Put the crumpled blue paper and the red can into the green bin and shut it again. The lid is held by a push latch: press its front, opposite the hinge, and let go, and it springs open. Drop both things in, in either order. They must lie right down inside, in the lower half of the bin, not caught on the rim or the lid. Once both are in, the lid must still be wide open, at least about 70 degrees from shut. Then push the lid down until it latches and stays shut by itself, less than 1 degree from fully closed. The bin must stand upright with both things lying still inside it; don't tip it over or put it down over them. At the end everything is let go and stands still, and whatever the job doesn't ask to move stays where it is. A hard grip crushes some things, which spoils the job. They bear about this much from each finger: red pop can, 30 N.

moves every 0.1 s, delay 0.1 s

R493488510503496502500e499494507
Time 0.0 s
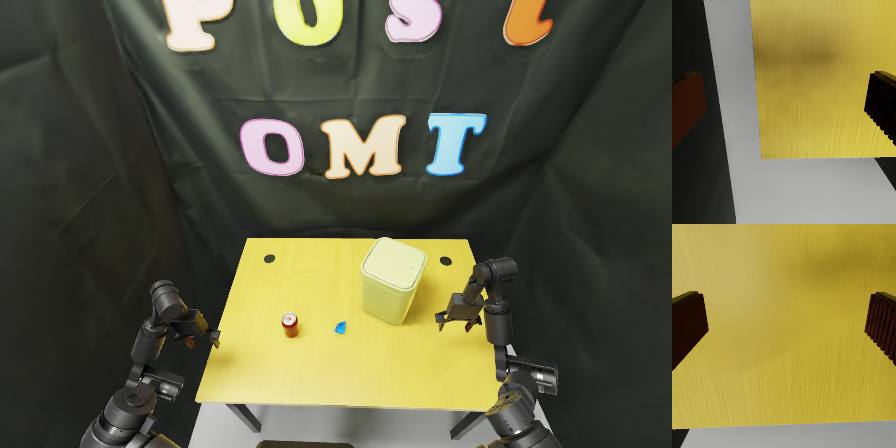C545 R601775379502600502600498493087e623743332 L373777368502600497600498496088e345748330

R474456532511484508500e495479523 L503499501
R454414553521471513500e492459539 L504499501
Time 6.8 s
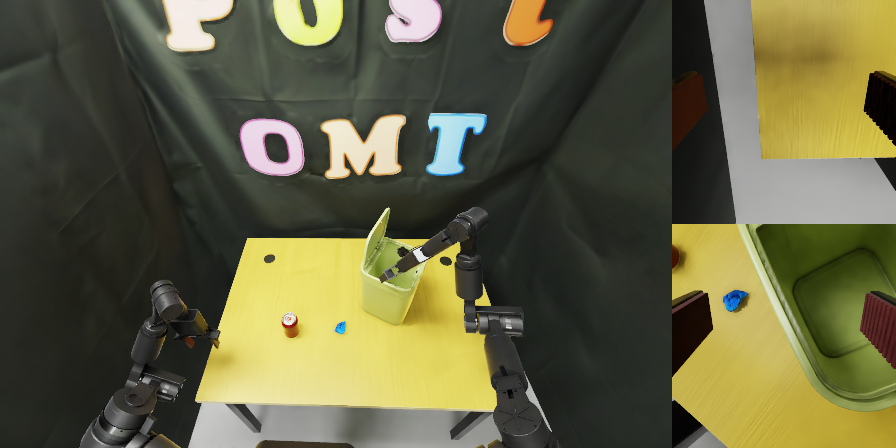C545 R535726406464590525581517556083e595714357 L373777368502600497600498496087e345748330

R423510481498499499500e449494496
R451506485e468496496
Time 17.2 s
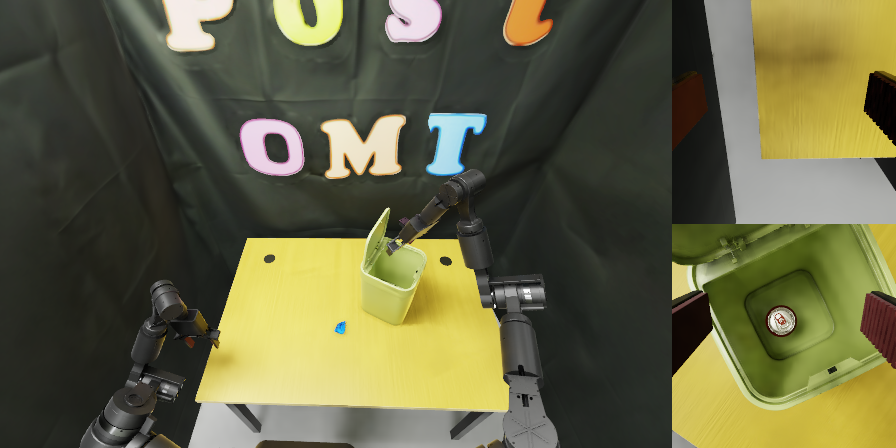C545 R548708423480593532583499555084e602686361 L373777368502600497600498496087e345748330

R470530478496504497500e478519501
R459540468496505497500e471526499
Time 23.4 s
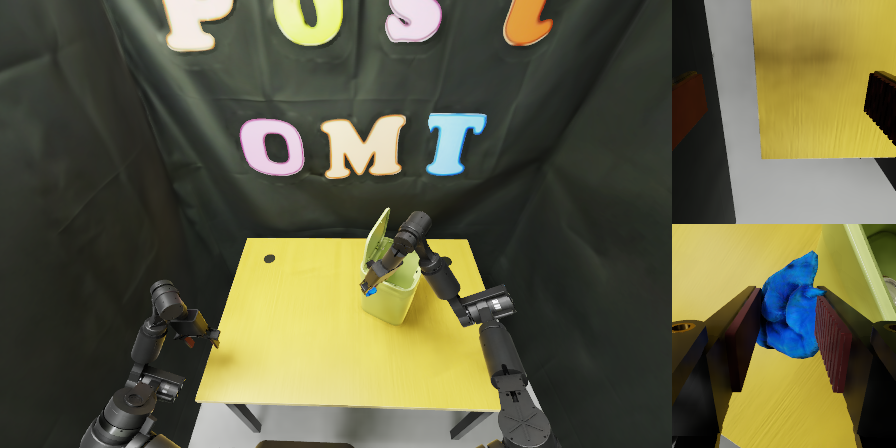C545 R524729400480595525581502559030e593702360 L373777368502600497600498496087e345748330

R504490502
hold
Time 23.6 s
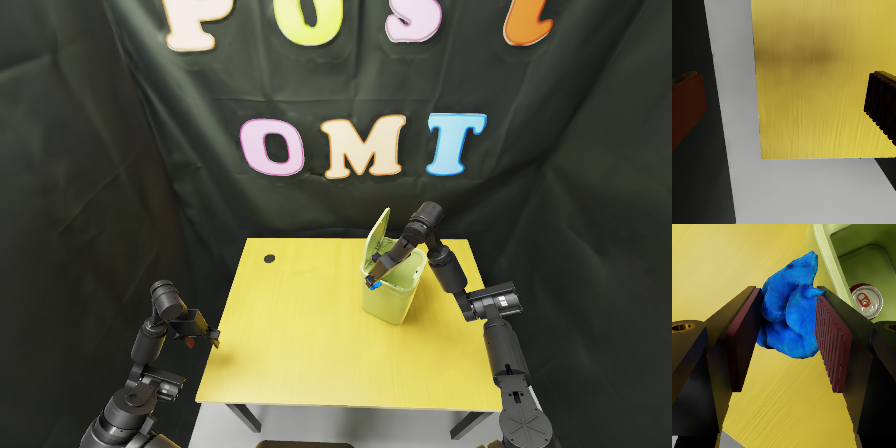C545 R525725400479594525580502559030e594700360 L373777368502600497600498496087e345748330

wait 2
R512500524502507502500e510500500
R547497578507522504500e531498499
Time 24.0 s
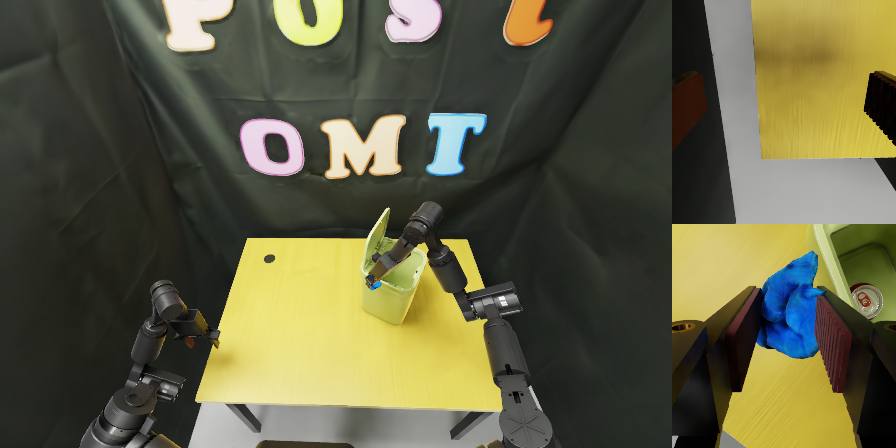C545 R526725402479594526581502558030e595699360 L373777368502600497600498496087e345748330

R586494613511532503500e546495497
R586494592510527501500e540495496
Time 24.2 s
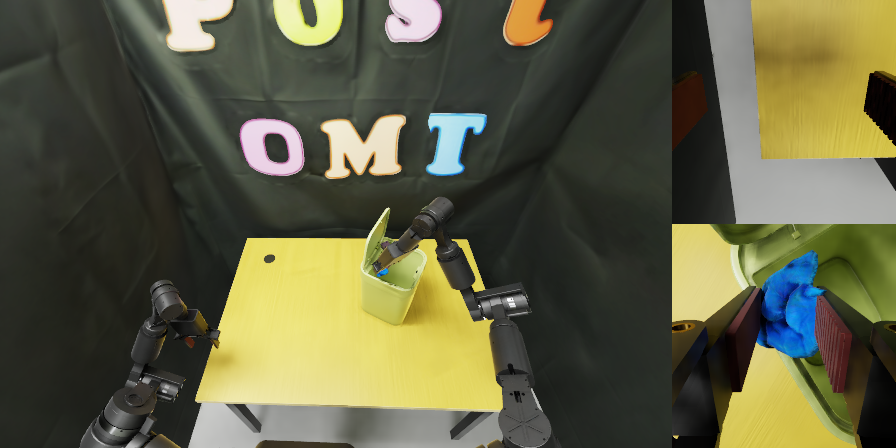C545 R544724427484591539593501537030e603699359 L373777368502600497600498496087e345748330

R544497540505512500500e519498497
R511500507
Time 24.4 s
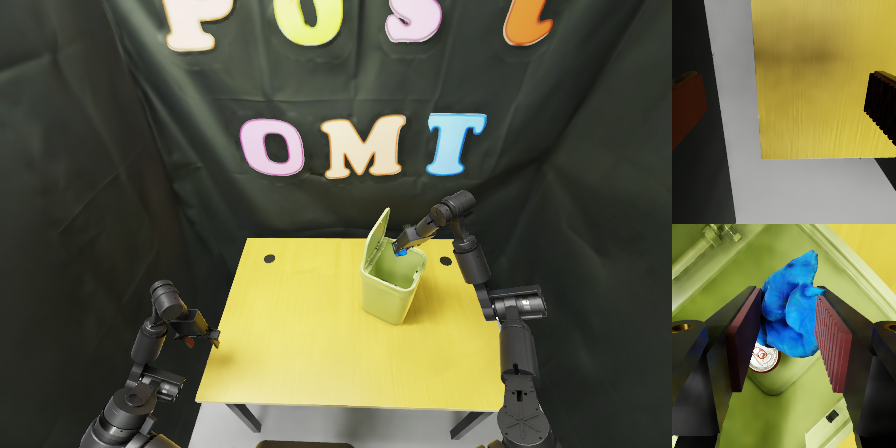C545 R555723436488589543596500527030e608698359 L373777368502600497600498496087e345748330

hold
hold
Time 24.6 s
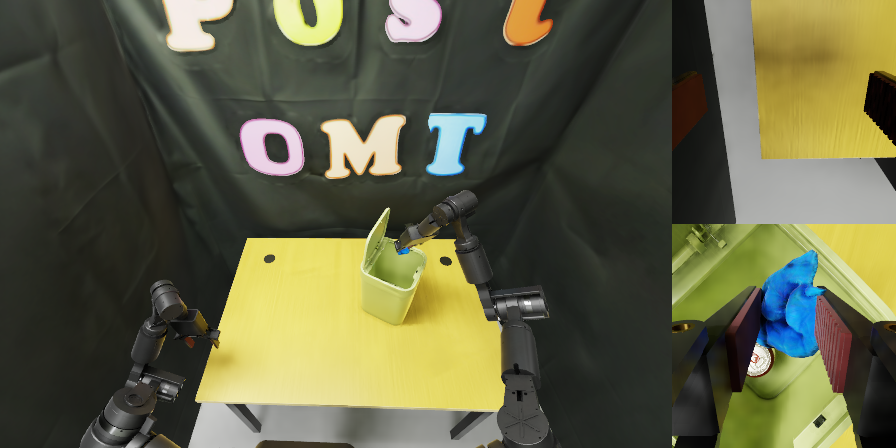C545 R556723437489589544597500526030e609698358 L373777368502600497600498496087e345748330

hold
hold
R500500500500500500532
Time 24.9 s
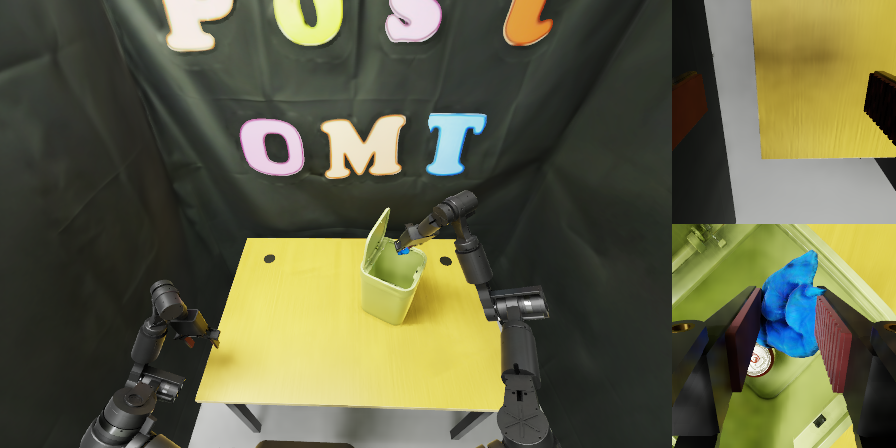C545 R556723437489589544597500526030e609698358 L373777368502600497600498496087e345748330

R500500500500500500532
R500500501500500500524
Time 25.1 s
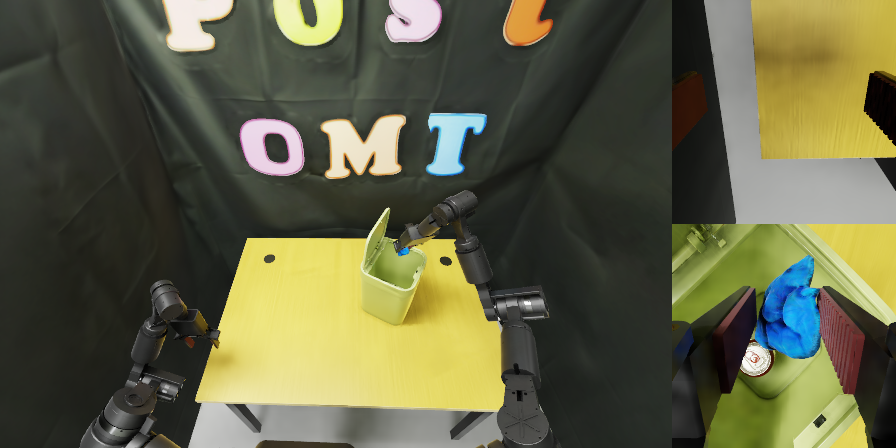C545 R556723437489589544597500526055e609698358 L373777368502600497600498496087e345748330

R500500500500500500507
hold
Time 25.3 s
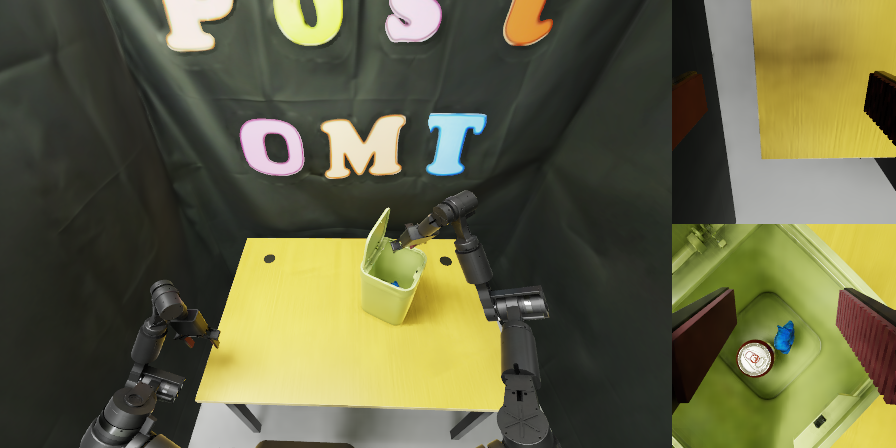C545 R556723437488589544597499526060e609698358 L373777368502600497600498496087e345748330

hold
hold
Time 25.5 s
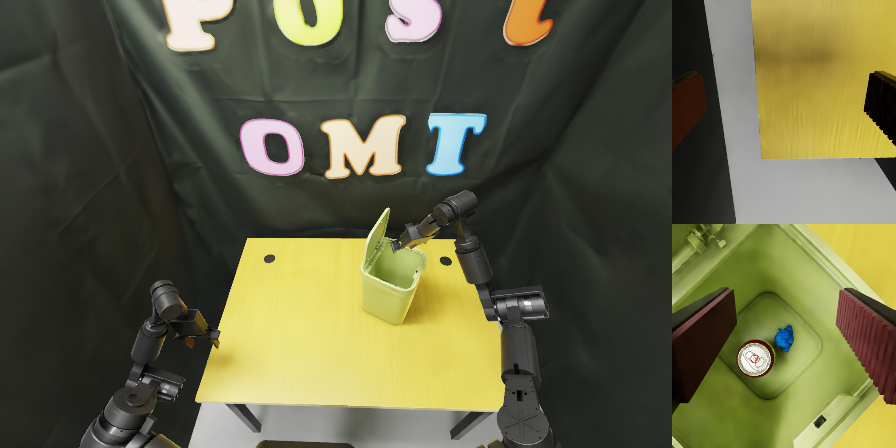C545 R556723437488589544597499526060e609698358 L373777368502600497600498496087e345748330

hold
hold
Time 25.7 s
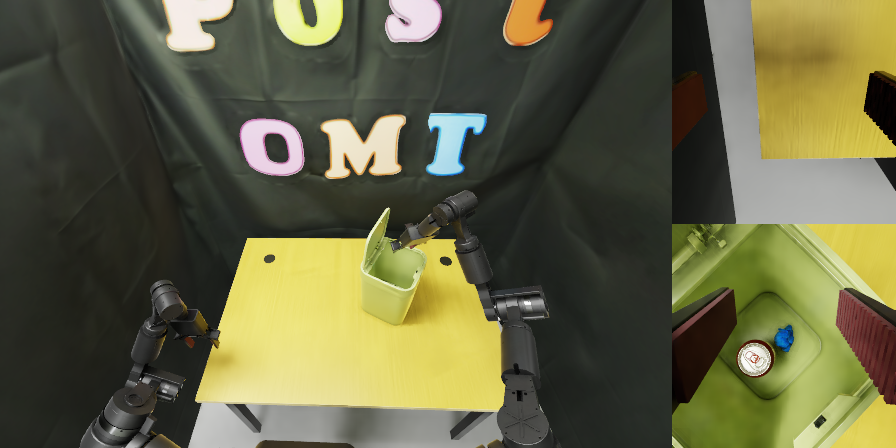C545 R556723437488589544597499526060e609698358 L373777368502600497600498496087e345748330

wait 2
R493482498502496502460
R487463496505492503460
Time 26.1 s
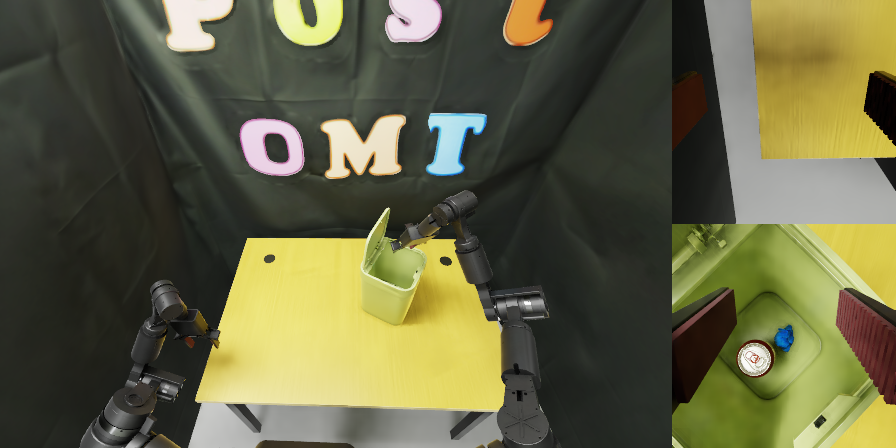C545 R555722436487589544596500529050e609697359 L373777368502600497600498496087e345748330

R485456495506492503460
R484456495506492503469
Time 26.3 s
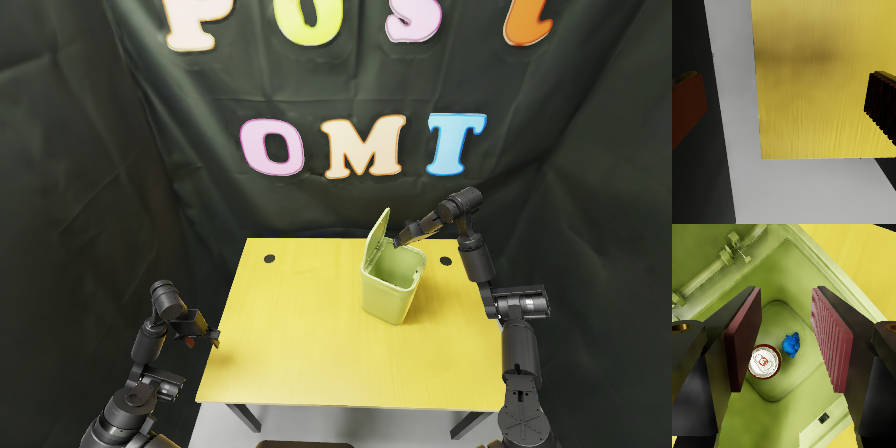C545 R552712435482586547594501535012e609694359 L373777368502600497600498496087e345748330

R484456495506491503488
R485455494506491504500
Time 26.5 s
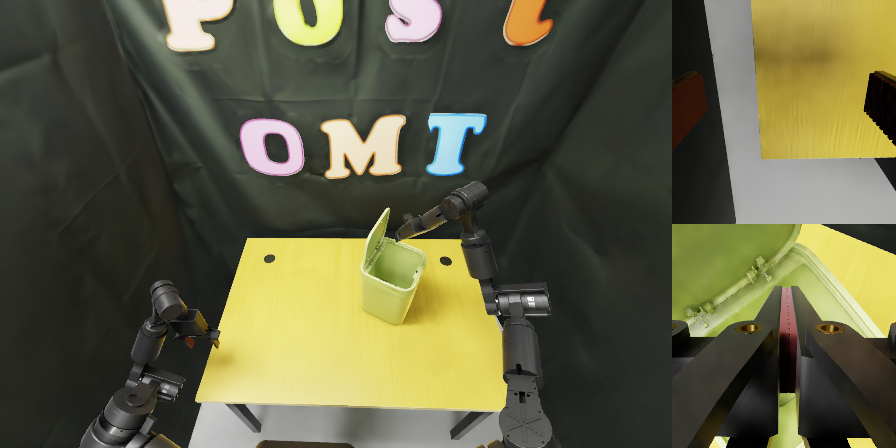C545 R548703434477584550591500541000e608690360 L373777368502600497600498496087e345748330

R485455494506491504500
R485456495506491503500
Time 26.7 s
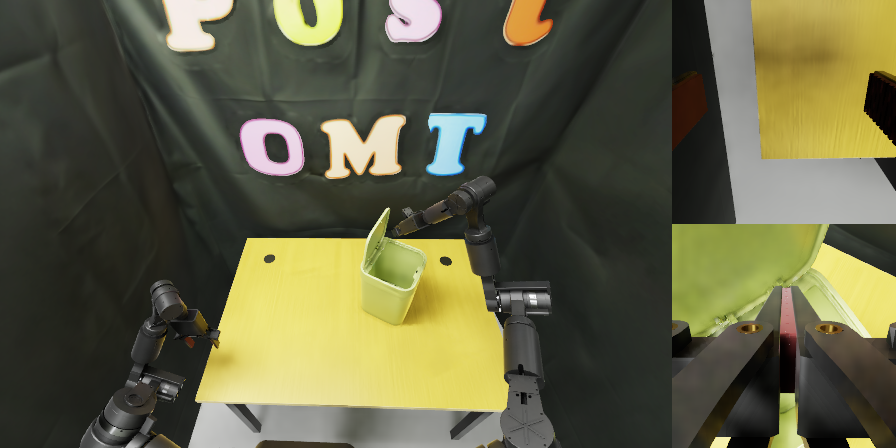C545 R546696433473581551589501546000e607688360 L373777368502600497600498496087e345748330

R481468502506492504500
R478478509506493505500
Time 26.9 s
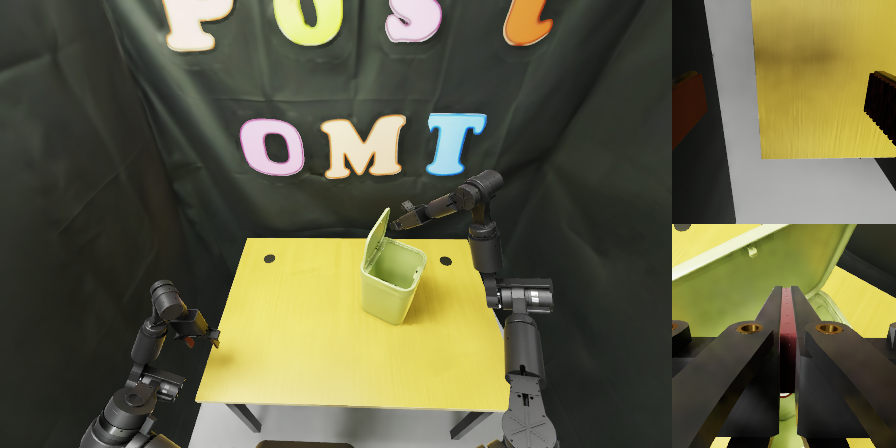C545 R542686433466577554585500553000e606684360 L373777368502600497600498496087e345748330

R477484511505494504500
R477484511505494504500
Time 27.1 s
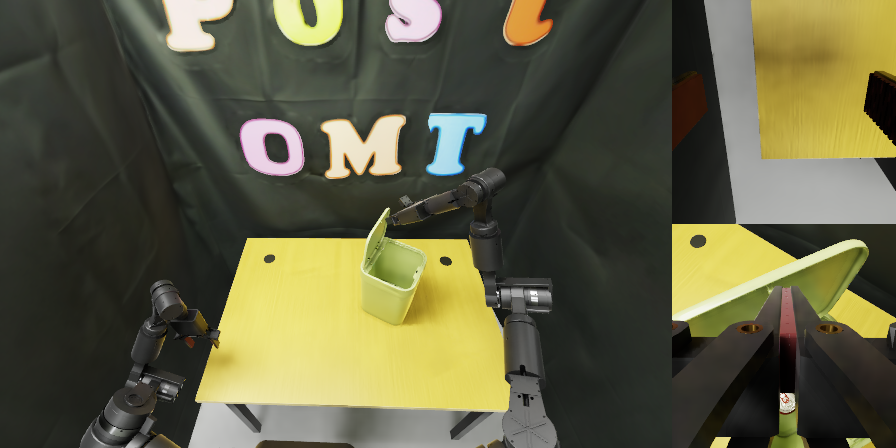C545 R538683435462575555583501556000e605684360 L373777368502600497600498496087e345748330

R482493509503496503500
R487504506
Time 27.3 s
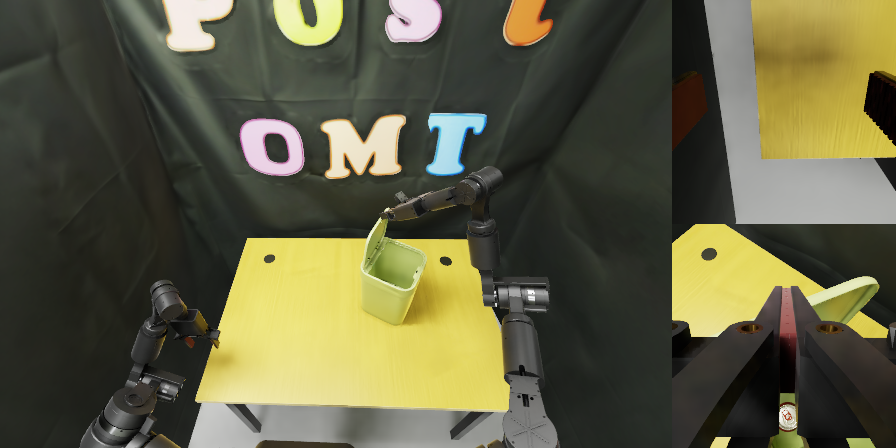C545 R534681438459572556581501559000e603684361 L373777368502600497600498496087e345748330

R489507505
R490507505
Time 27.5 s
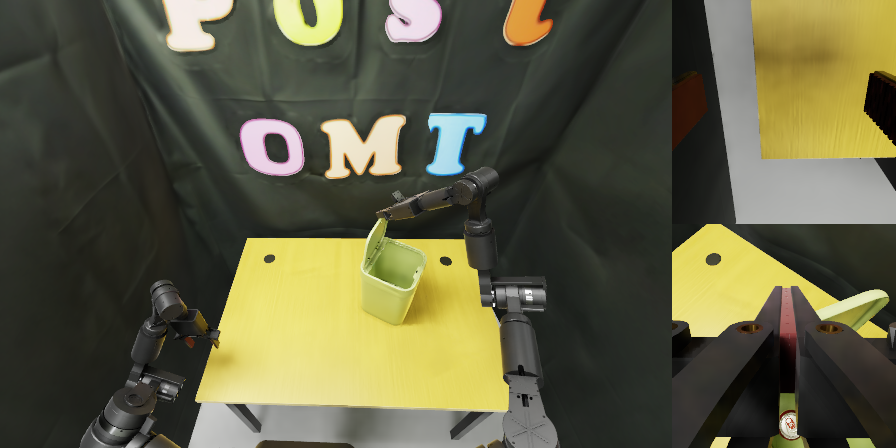C545 R531681439458571556580501560000e602684361 L373777368502600497600498496087e345748330

R493510503
R496513502
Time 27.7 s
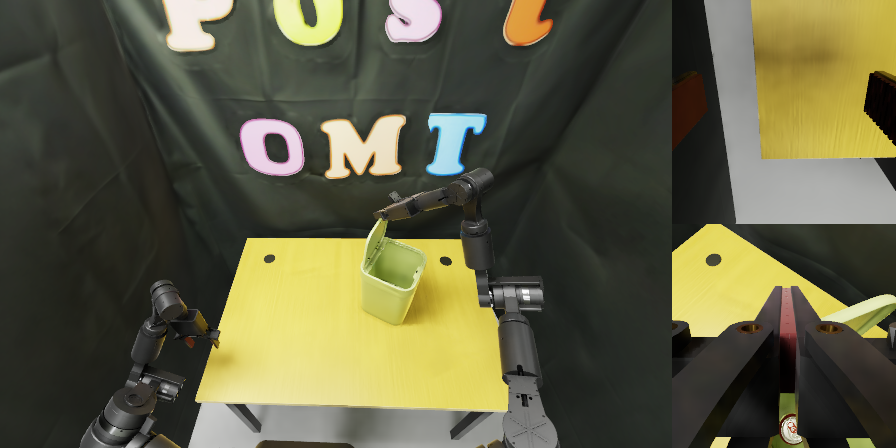C545 R529683440458571556580501560000e601685361 L373777368502600497600498496087e345748330

R498515502
R498513501
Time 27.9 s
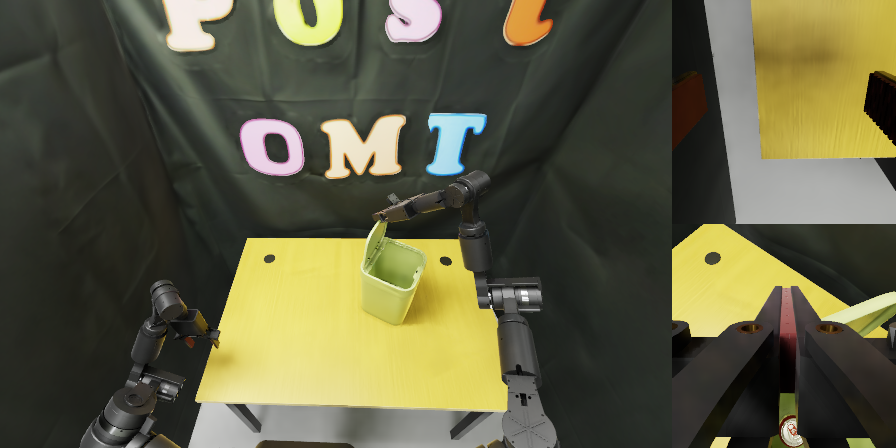C545 R529686441458571556580501560000e601687361 L373777368502600497600498496087e345748330

R503511498499500499500
R508510496498500498500
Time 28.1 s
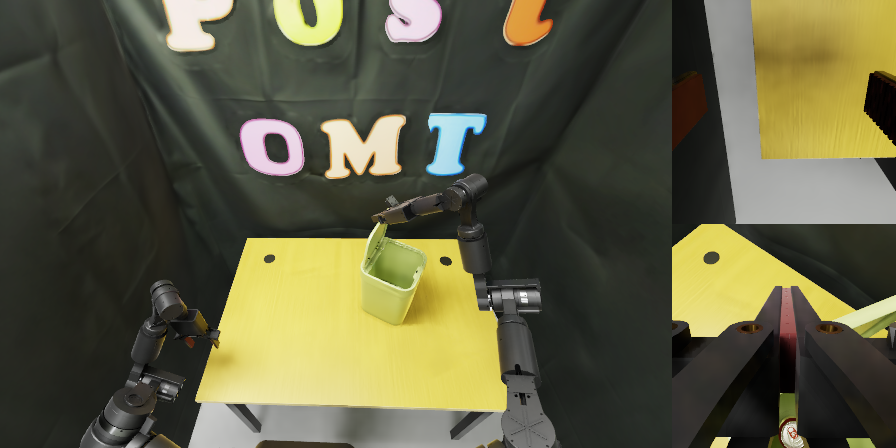C545 R528688441458571556580501560000e602689361 L373777368502600497600498496087e345748330

R510510495497500498500
R510510496497500498500
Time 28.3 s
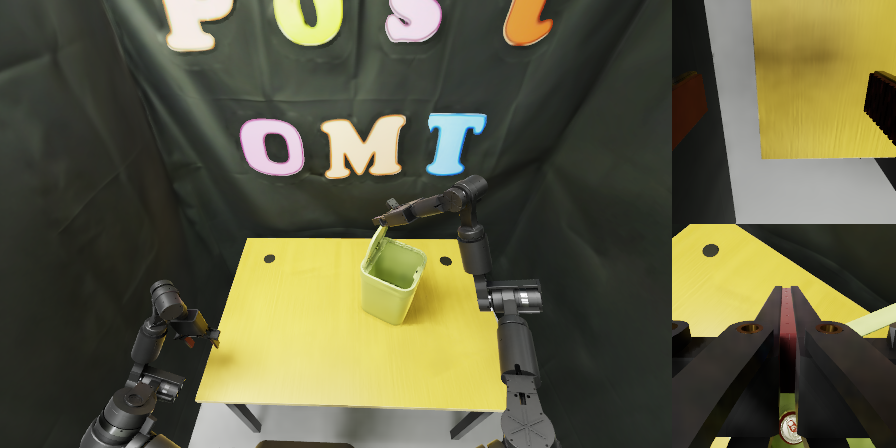C545 R530691439459574554580501560000e603689361 L373777368502600497600498496087e345748330

R509511496498500498500
R509510495498500498500
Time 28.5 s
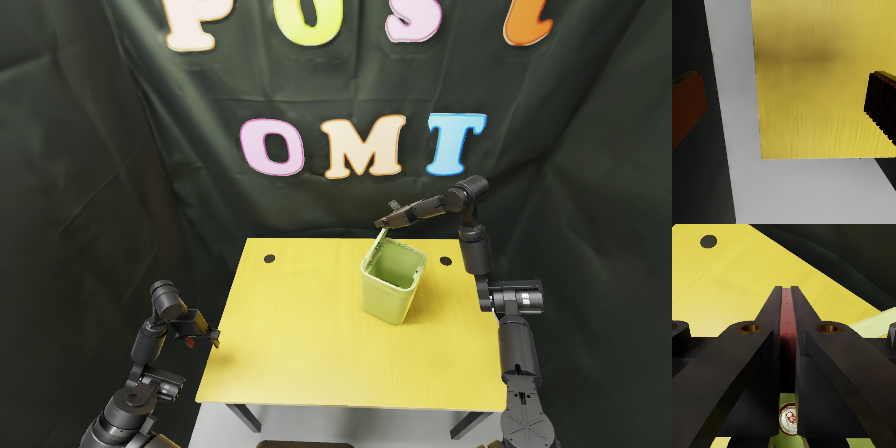C545 R532693439460575553580501560000e603690361 L373777368502600497600498496087e345748330

R509509496498500498500
R510507496497500498500
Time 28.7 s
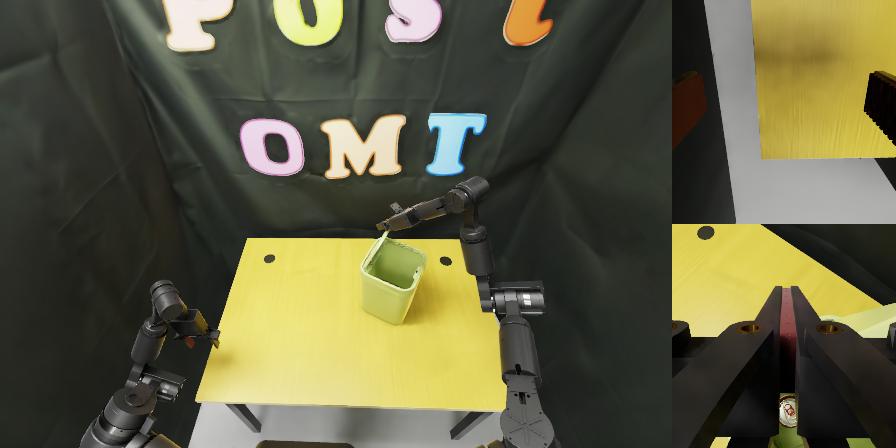C545 R533695438461576551580501560000e605690360 L373777368502600497600498496087e345748330

R511506494497500497500
R512505494497501497500
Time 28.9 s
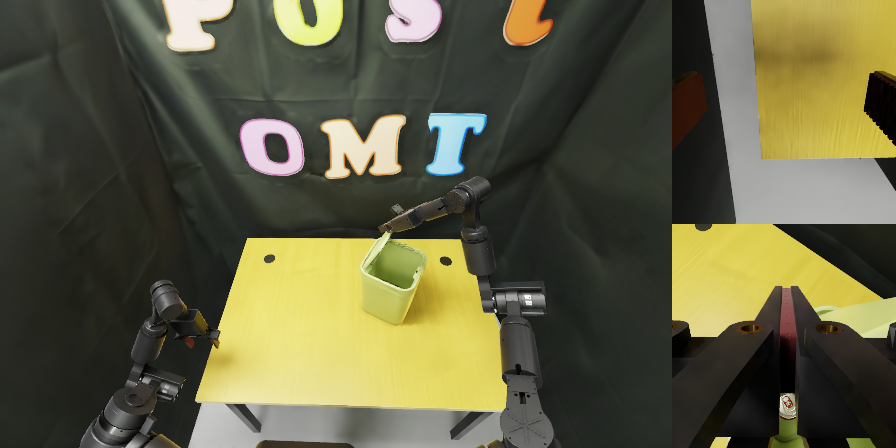C545 R536697436462578549580501560000e605690360 L373777368502600497600498496087e345748330

R512505494498500498500
R512505494498500498500
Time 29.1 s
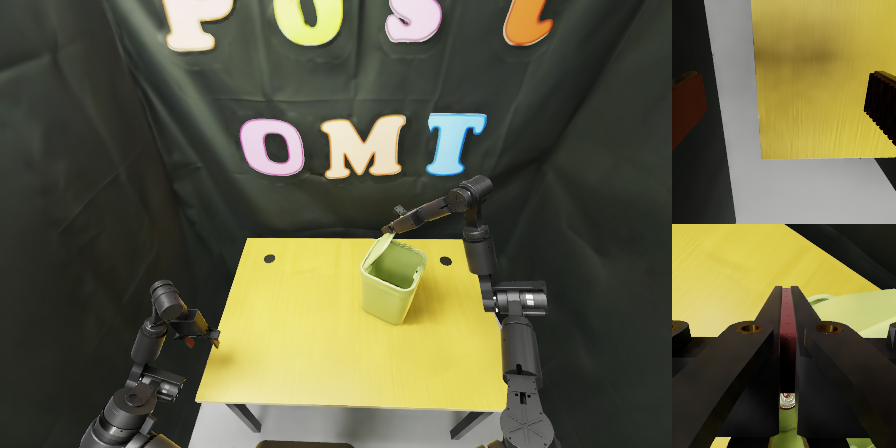C545 R538697435463579548580501560000e606690360 L373777368502600497600498496087e345748330

R513506494497500498500
R511504495
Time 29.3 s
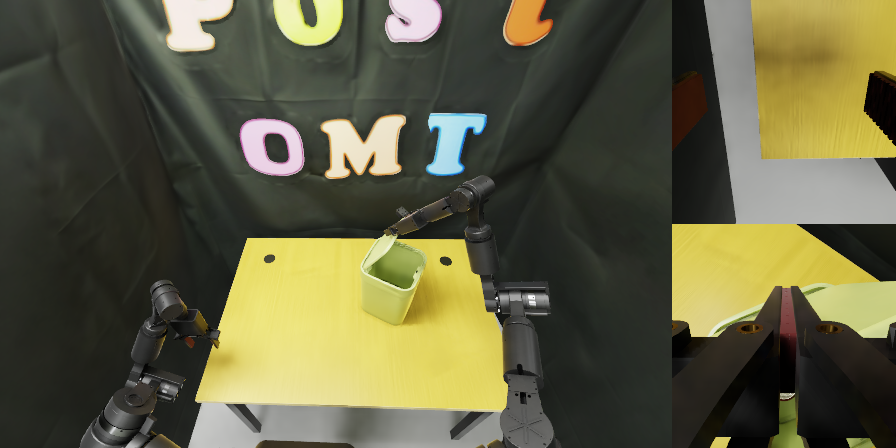C545 R541699433465581546580500560000e608690360 L373777368502600497600498496087e345748330

R510505496498500498500
R511508495497501497500
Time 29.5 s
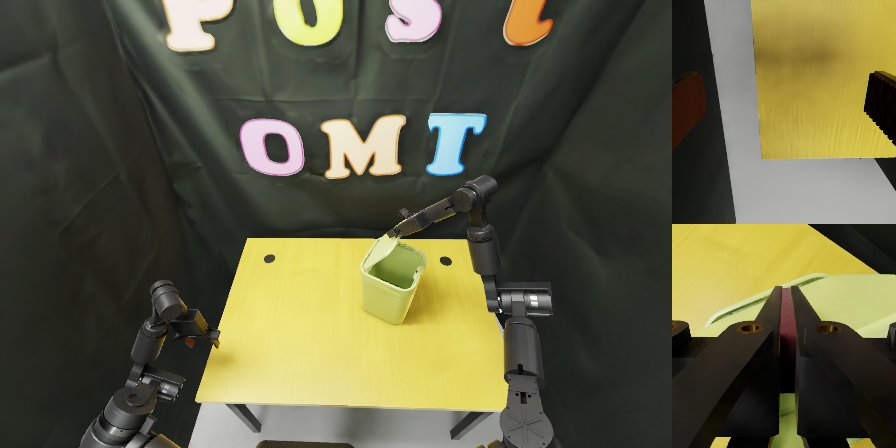C545 R542699433465582546580501560000e609689360 L373777368502600497600498496087e345748330

R511508495497501498500
R511507495497500498500
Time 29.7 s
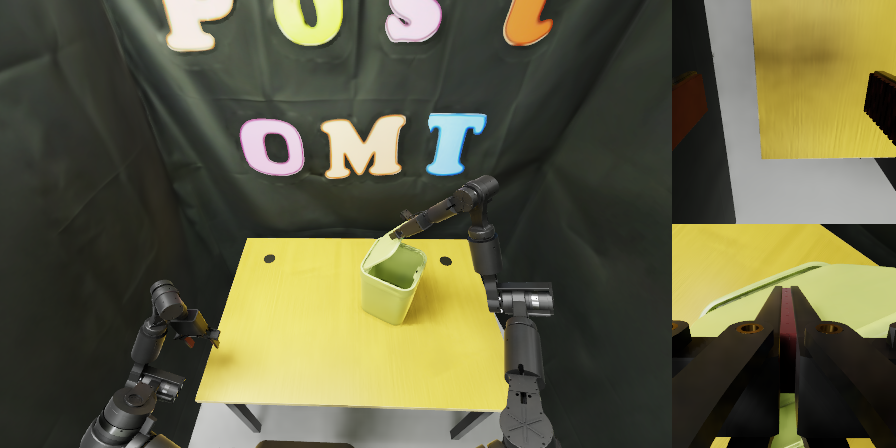C545 R545701431467583544580501560000e609689359 L373777368502600497600498496087e345748330

R511507495497500498500
R511508495498500498500
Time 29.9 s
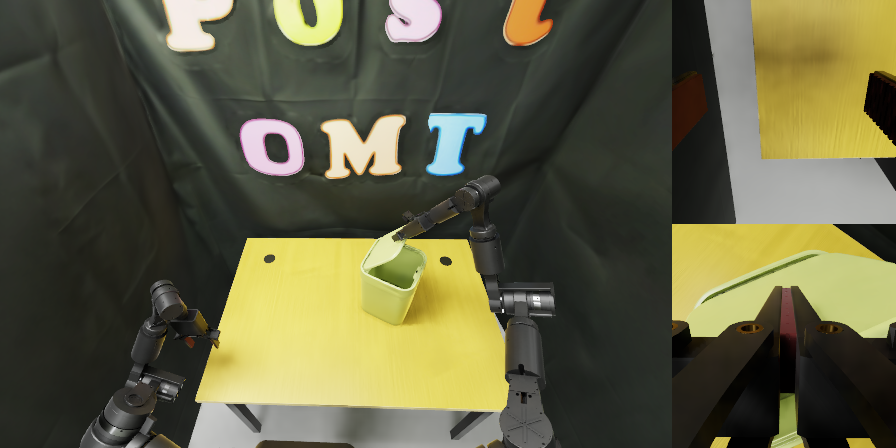C545 R547702430468585542580501559000e610689359 L373777368502600497600498496087e345748330

R510507495498500498500
R509508495498500498500
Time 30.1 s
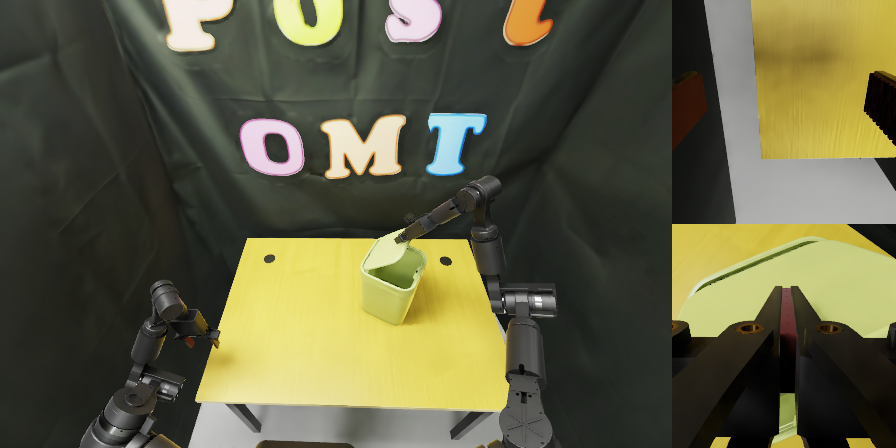C545 R549704429469586541581501559000e611690359 L373777368502600497600498496087e345748330

R509510496497500498500
R510510496497500498500
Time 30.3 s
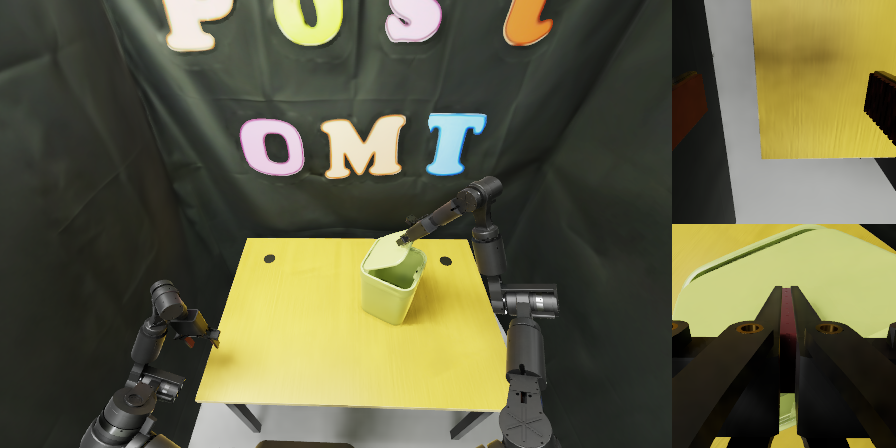C545 R551706428471587539580501560000e612690359 L373777368502600497600498496087e345748330

R510510495498500498500
R510510495498500497500
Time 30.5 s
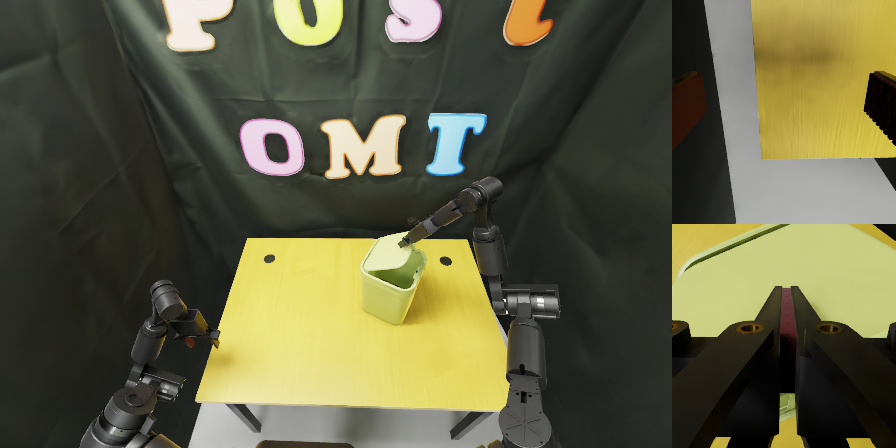C545 R553708427472588537580501559000e613690358 L373777368502600497600498496087e345748330

R510511496497500497500
R508508496497500498500
